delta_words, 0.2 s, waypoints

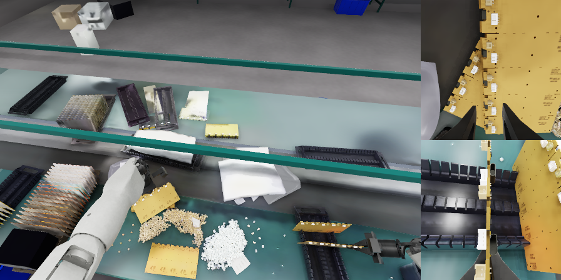R 538 885 214, -76 62 19, 9 -19 98, 2. L -294 886 460, -3 100 9, 56 9 -83, 26. Base. Camera 965, 0 76 66, 100 0 0

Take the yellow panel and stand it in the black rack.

R down 1 near 2 close 2 L right 0 tipaway 0 open 1 B500500500
